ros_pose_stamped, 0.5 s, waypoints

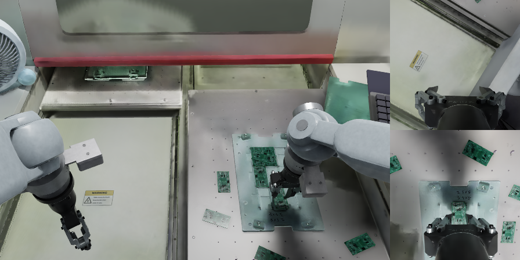R 537 -179 89, 12 1 -99, 0 100 1, 33. L 415 288 179, 0 0 -100, -87 -50 0, 100. Camera 115 50 857, 65 -1 -76, -2 -100 0
right_pose: {position: {x: 0.5373, y: -0.1795, z: 0.0893}, orientation: {x: 0.002, y: 0.998, z: 0.005, w: 0.060}}
right_gripper: {position: 0.0329}
left_pose: {position: {x: 0.4153, y: 0.2883, z: 0.1789}, orientation: {x: 0.865, y: -0.502, z: 0.000, w: 0.001}}
left_gripper: {position: 0.1000}

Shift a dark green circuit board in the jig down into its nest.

right_pose: {position: {x: 0.5405, y: -0.1780, z: 0.0778}, orientation: {x: 0.002, y: 0.998, z: 0.006, w: 0.060}}
right_gripper: {position: 0.0000}
left_pose: {position: {x: 0.4152, y: 0.2882, z: 0.1787}, orientation: {x: 0.865, y: -0.502, z: 0.000, w: 0.002}}
left_gripper: {position: 0.1007}
